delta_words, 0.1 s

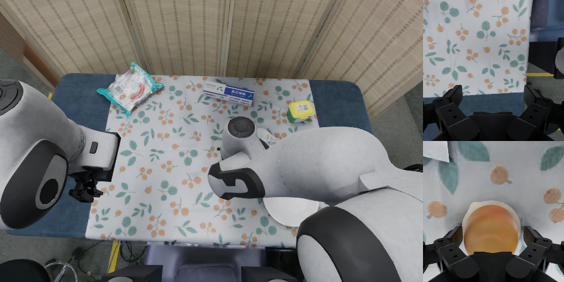R 84 849 254, -1 100 -1, -2 -1 -100, 85. L -254 556 141, -2 100 -1, -5 -1 -100, 85. Camera 864, 2 92 38, 100 -2 0

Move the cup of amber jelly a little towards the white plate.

R up 23 away 2 tipaway 1 open 1
